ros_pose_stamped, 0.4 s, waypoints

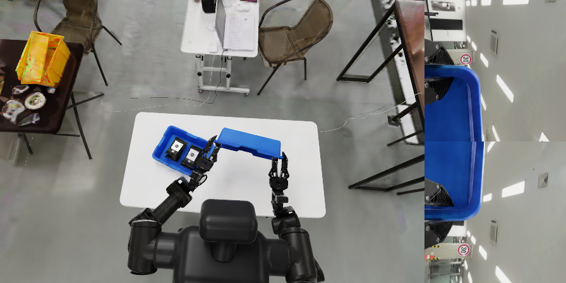R 429 -263 395, 90 1 43, -2 -100 9, 19. L 486 30 398, 80 -41 43, -41 -91 -9, 16. Camera 23 33 1507, 37 2 -93, 6 -100 1
right_pose: {position: {x: 0.4292, y: -0.2633, z: 0.3954}, orientation: {x: 0.533, y: 0.030, z: 0.845, w: 0.033}}
right_gripper: {position: 0.0194}
left_pose: {position: {x: 0.4862, y: 0.0299, z: 0.3982}, orientation: {x: 0.512, y: -0.150, z: 0.832, w: 0.154}}
left_gripper: {position: 0.0161}

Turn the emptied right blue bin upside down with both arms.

right_pose: {position: {x: 0.4292, y: -0.2625, z: 0.3949}, orientation: {x: 0.536, y: 0.030, z: 0.843, w: 0.035}}
right_gripper: {position: 0.0477}
left_pose: {position: {x: 0.4863, y: 0.0292, z: 0.3975}, orientation: {x: 0.512, y: -0.152, z: 0.831, w: 0.155}}
left_gripper: {position: 0.0000}
